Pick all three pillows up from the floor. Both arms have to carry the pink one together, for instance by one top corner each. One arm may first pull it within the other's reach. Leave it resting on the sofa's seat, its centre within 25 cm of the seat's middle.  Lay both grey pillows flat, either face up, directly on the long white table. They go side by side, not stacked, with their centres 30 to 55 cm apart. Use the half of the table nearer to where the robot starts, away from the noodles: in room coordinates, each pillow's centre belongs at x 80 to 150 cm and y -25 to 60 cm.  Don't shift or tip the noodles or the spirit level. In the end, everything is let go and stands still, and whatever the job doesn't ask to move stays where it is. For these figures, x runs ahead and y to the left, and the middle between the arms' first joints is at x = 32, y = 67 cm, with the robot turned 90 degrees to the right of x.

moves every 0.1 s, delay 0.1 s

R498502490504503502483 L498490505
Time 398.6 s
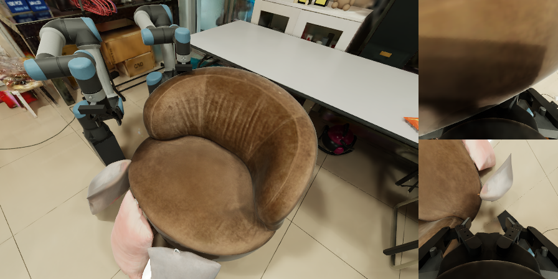C548 R392657405500600501401500488084 L473655497500600501400500491085

R497504479507506505483 L496480510500499501500
R494509459514512509485 L494463521500496502500
R492513448517515511500 L493454528500494503500
R489517435521518512500 L494445540499489505500
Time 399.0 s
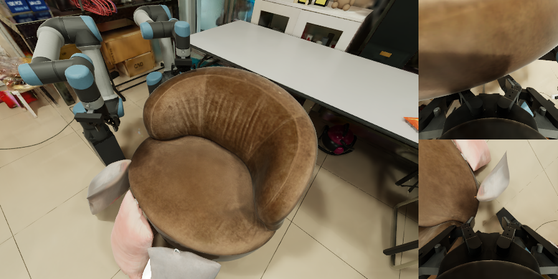C548 R390660390491598519401490502068 L471642505497600501401497486085

R488519430521517512500 L495443546498485507500
R487521426520516512500 L496444553498479509500
R487522426519515511500 L496445554498477508500
R486525428517515509500 L496449558498474507500
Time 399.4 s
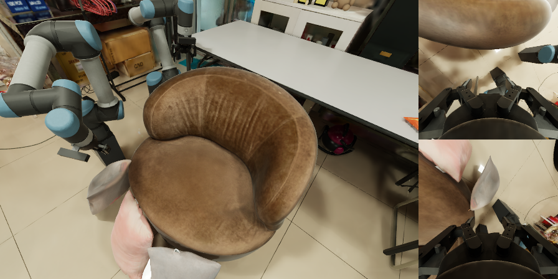C548 R386667364484588544405474517068 L469621523488599496408487462085

R486527429516515507500 L497451560498473506500
R484532431514514507500 L496459565500471505500
R484534433513513506500 L496463567501470505500
R481541437512514506500 L495473571504468504500
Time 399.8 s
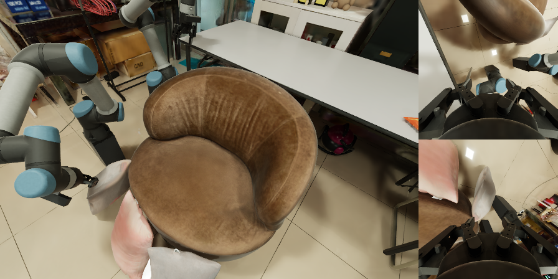C548 R381677341485579560411463527068 L468608543485598491425483436085

R481545440511514506500 L495478572505467504500
R482549462509513505500 L493487574507467504500
R485550482507510504500 L491490575507467504500
R490539505504506502500 L489495576507467504500
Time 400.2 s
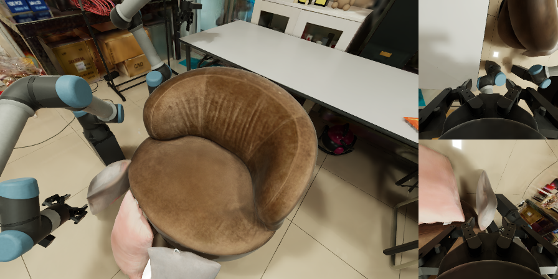C548 R375693326491571570418455536068 L466601570484598492458486410085

R494528512502503501500 L487496577507468503500
R498513512 L484498577507469502500
R499505506 L483499577507469501500
L481500576506469499500
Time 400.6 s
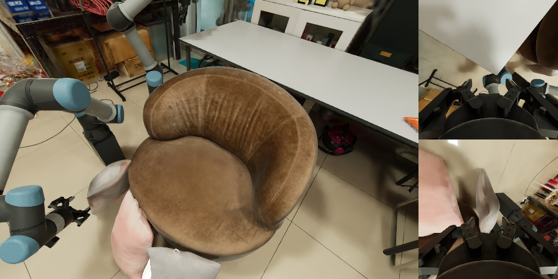C548 R374700329492570571419454537068 L460600601485599494502495400085

L480501575505470498500
L477501574505472496500
L476502574505472495500
L477501566505476493500
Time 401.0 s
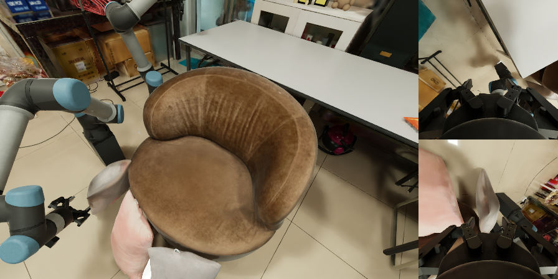C548 R374701329492570571419453537068 L452600627493600497537500407085

L479501558504479493500
L484501541503486495500
L488501531502489497500
L495501514501495499500
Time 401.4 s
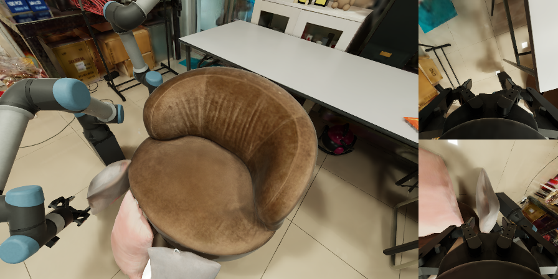C548 R374700329492570571420453537068 L446600642499600500553501415085

L498501506
hold
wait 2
R498508507
R497515514
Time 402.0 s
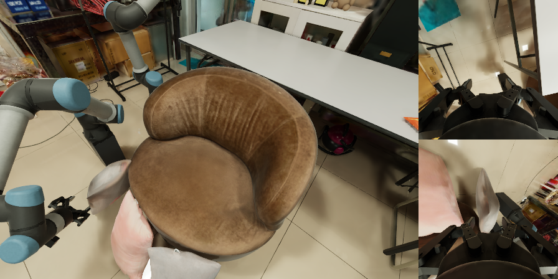C548 R374701329492570571420453537068 L446600643499600500554501416085

R496522521
R497524522500499500500
R497522521
R497519518
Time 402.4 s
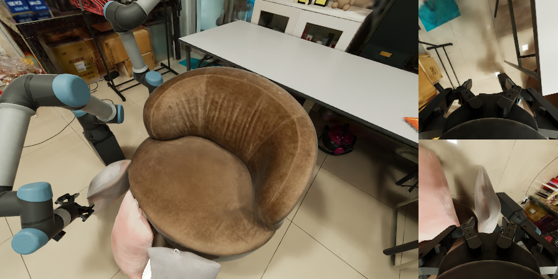C548 R372710338492569572419453536068 L446600643499600500554501416085

R498516516
R498516515
R498515515
R498515514
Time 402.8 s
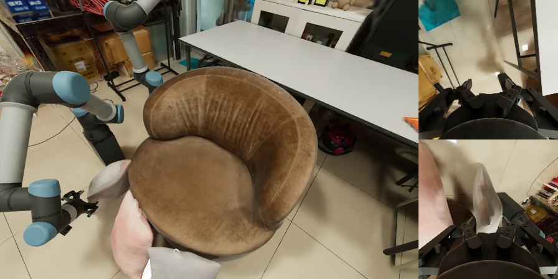C548 R372716344492569572419453536068 L446600643499600500554501416085

R498514514
R498513512
R498508507
R499503502
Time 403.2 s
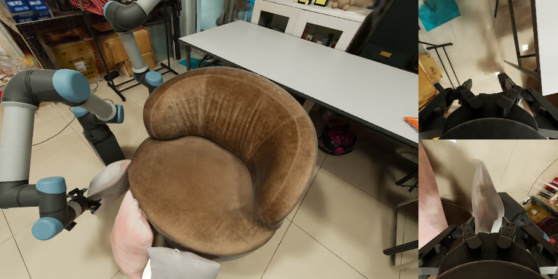C548 R371719348492569572419453536068 L446600643499600500554501416085

R499500500500499501460
R499500500500499501460
R499500499500499500460
R500500499500500500460
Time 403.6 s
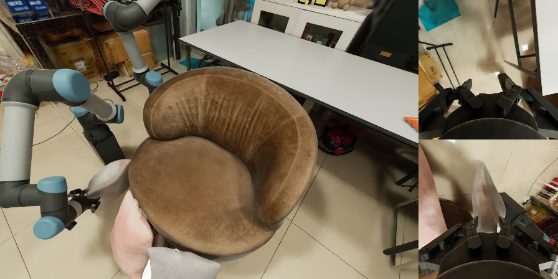C548 R371719348492569572419453536038 L446600643499600500554501416085

R500500499500500500461
R500501500500500500463
R500501500500500500463
R500501500500500500463
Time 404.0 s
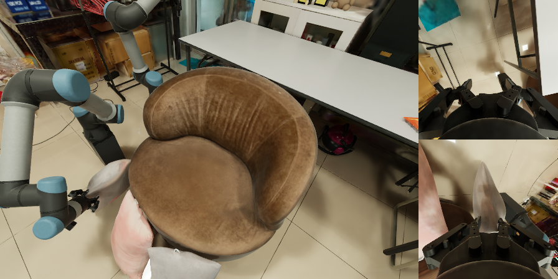C548 R371719347492569572419453536037 L446600643499600500554501416085

hold
hold
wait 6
R501493501498498502490
R501486502495497504490
